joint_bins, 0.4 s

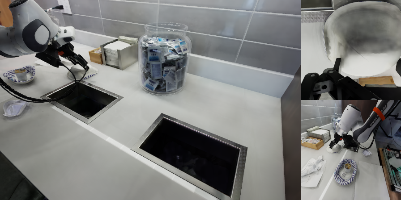R joints 12 23 -5 -129 -20 183 27, 649 117 33, 50 6 -87, -2 100 5, 87. Camera 233 -598 389, 66 45 -60, 58 -82 1

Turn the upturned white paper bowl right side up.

128 128 128 128 128 128 128 254
